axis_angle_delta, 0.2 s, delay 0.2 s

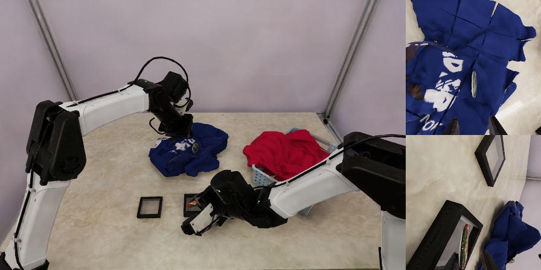R 243 26 42, 52 63 -58, 37 45 81, 22. L 441 69 133, 34 -35 -87, -37 -90 21, 27. Camera -174 15 648, 77 0 -64, 0 -100 0

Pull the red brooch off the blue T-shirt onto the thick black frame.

right position: -1.5 -2.7 5.1; rotation: 0.51 0.55 -0.66 1.4; gripper: 2.2
left position: 0.8 -1.4 -4.2; rotation: 0.98 -0.22 -0.02 1.7; gripper: 2.6
